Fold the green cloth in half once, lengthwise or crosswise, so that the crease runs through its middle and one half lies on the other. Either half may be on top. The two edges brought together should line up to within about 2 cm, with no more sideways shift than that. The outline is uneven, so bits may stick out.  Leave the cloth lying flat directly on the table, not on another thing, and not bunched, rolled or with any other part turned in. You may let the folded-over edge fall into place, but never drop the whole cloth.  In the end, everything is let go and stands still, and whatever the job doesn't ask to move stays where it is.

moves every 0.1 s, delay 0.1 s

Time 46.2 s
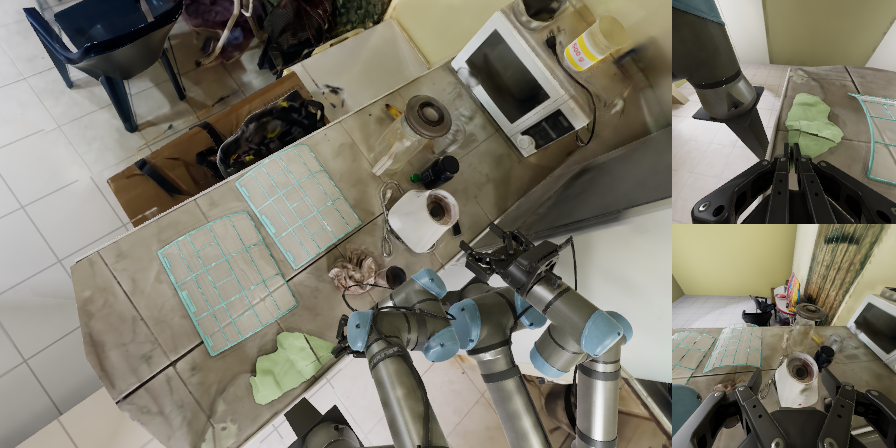C569 R638675299464558573586490550087 L572734225448567447428500570009

L497496498
hold
hold
hold
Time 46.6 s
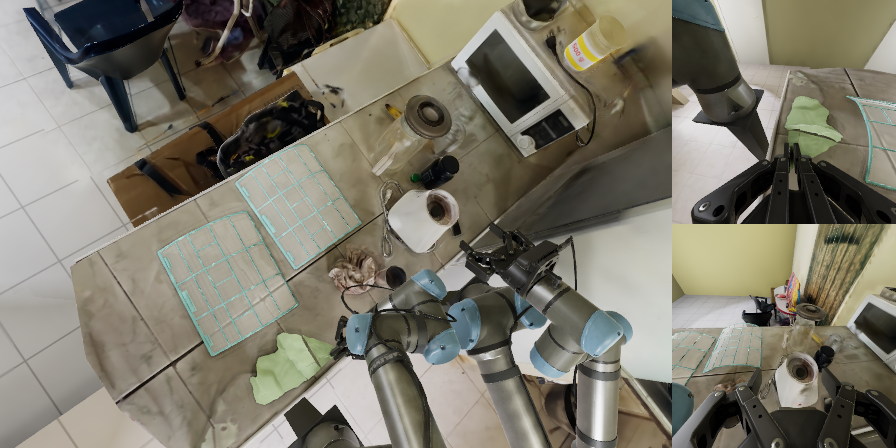C569 R638675299464558573586490550087 L570732224448567447428500570009

hold
L496496498501500498492
L493492496502500496492
L490489494503500495492
L491489494503500495492
L490490494504500494492
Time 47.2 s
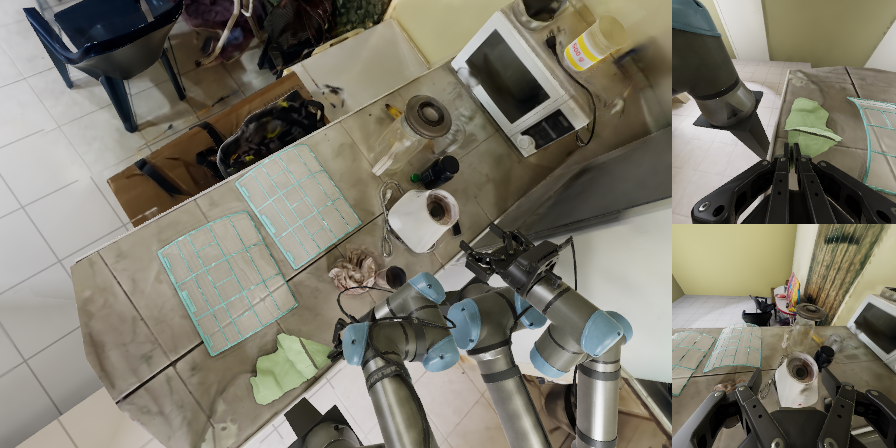C569 R638675299464558573586490550087 L568729223451571449428501570009

L490491494505500492492
L489492493506500491492
L489492493505500492492
L489493493506500491492
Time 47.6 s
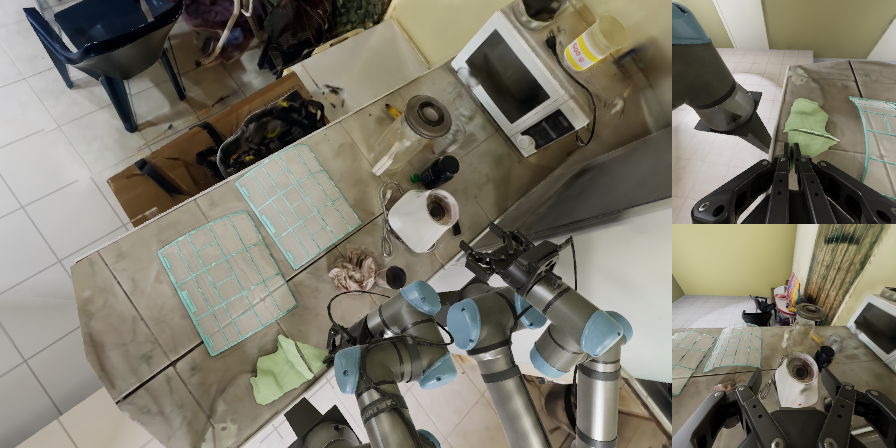C569 R638675299464558573586490550087 L564725220458578453429504570009

L489494493506500490492
L488495492508500488492
L491496494505500492492
L491497495506500491492
